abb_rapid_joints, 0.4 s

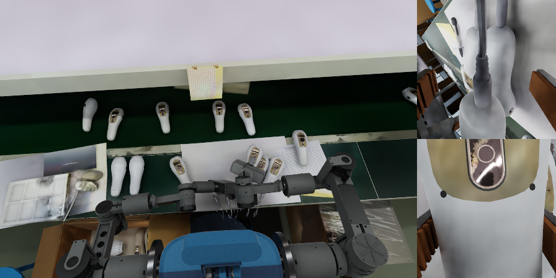R joints -13 85 -97 -130 -107 -62, 388 -179 94, 45 -26 -85, -49 -87 1, 52. L joints 27 86 -88 -61 28 114, 304 -139 79, 10 -85 -52, 39 51 -77, 61. Camera 22 14 1124, 46 -1 -89, -6 -100 -2
T_ROB_R: MoveAbsJ [-12.6,85.3,-97.3,-130.1,-106.9,-62.4], vmax, fine, tool0;
T_ROB_R: g_MoveTo 51.8;
T_ROB_L: MoveAbsJ [26.8,85.6,-88.0,-61.4,28.2,114.0], vmax, fine, tool0;
T_ROB_L: g_MoveTo 61.2;

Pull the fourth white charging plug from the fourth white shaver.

T_ROB_R: g_MoveTo 11.0;
T_ROB_L: g_MoveTo 0.0;
